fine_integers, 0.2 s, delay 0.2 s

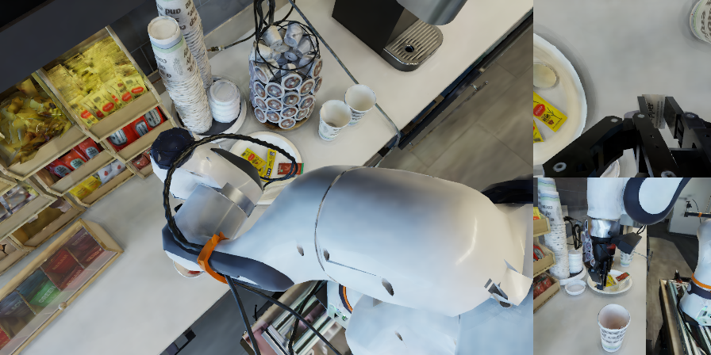R 397 142 128, 0 4 -100, 13 99 3, 22. Camera 176 153 882, 23 -21 -95, -68 -74 0
39750,14198,12755,-2109,-31305,-548,2200

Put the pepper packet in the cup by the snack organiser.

33940,23666,14575,-3869,-31146,24,0
